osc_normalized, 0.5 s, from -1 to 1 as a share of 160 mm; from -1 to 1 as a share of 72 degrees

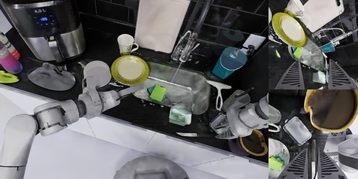R 336 -228 64, 1 7 -100, -99 11 0, 31. L 510 152 153, 49 -76 -43, -15 -55 82, 93. Camera 173 218 734, 51 -11 -86, -8 -99 8

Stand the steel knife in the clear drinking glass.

[-0.010, 0.010, -0.267, 0.000, 0.000, 0.000, 0.48, 0.000, 0.000, 0.000, 0.000, 0.000, 0.000, -0.57]
